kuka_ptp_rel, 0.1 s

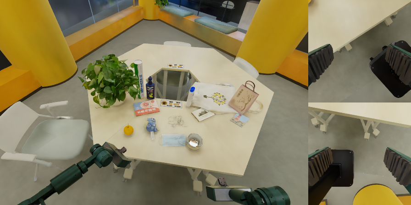R joints -126 99 91 -129 -10 74 9, 241 -301 202, 32 -1 -95, 0 -100 1, 80. L joints 68 97 -65 -56 -5 56 3, 437 184 108, 27 -26 -93, -67 -74 1, 80. Torso joints 177. Base. Camera 61 0 1003, 69 0 -73, 0 -100 0

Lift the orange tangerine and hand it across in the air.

SET_base({forward 5.0, left -1.1, turn_left 0.16})
